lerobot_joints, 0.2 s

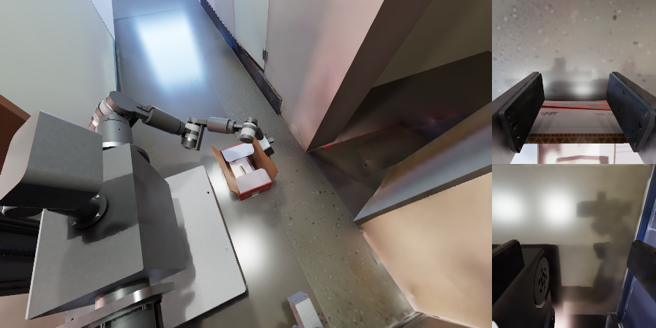R joints 146 -72 60 104 57 -137 -127, 341 -400 359, 0 0 -100, -1 -100 0, 86. L joints -125 -89 132 -69 -10 78 -39, 590 295 207, 39 0 -92, 1 -100 1, 50. Camera 245 -207 1072, 19 46 -87, 92 -39 -1
{"right_j1.pos": 146.1, "right_j2.pos": -71.5, "right_j3.pos": 59.6, "right_j4.pos": 103.5, "right_j5.pos": 57.1, "right_j6.pos": -137.1, "right_j7.pos": -126.8, "right_grip.pos": 100, "left_j1.pos": -125.2, "left_j2.pos": -88.6, "left_j3.pos": 131.7, "left_j4.pos": -69.2, "left_j5.pos": -9.6, "left_j6.pos": 78.0, "left_j7.pos": -39.5, "left_grip.pos": 58}

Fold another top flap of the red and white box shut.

{"right_j1.pos": 146.1, "right_j2.pos": -71.5, "right_j3.pos": 59.6, "right_j4.pos": 103.5, "right_j5.pos": 57.1, "right_j6.pos": -137.1, "right_j7.pos": -126.8, "right_grip.pos": 100, "left_j1.pos": -123.7, "left_j2.pos": -87.7, "left_j3.pos": 132.1, "left_j4.pos": -73.8, "left_j5.pos": -9.2, "left_j6.pos": 81.3, "left_j7.pos": -40.5, "left_grip.pos": 58}
